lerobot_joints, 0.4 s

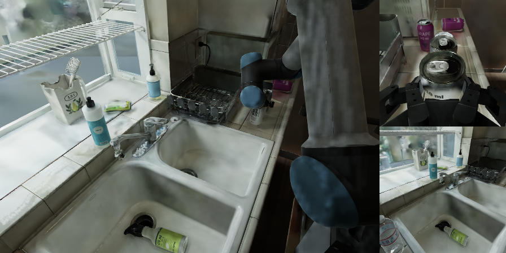R joints -237 -47 102 -18 -243 -161, 363 -518 141, 0 -85 -53, -100 -1 0, 55. Camera 240 399 672, 37 -69 -62, -88 -48 0
{"j1.pos": -236.8, "j2.pos": -47.1, "j3.pos": 101.9, "j4.pos": -18.1, "j5.pos": -242.7, "j6.pos": -161.0, "grip.pos": 65}

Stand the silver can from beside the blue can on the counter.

{"j1.pos": -237.0, "j2.pos": -46.8, "j3.pos": 101.8, "j4.pos": -18.1, "j5.pos": -242.8, "j6.pos": -161.0, "grip.pos": 64}
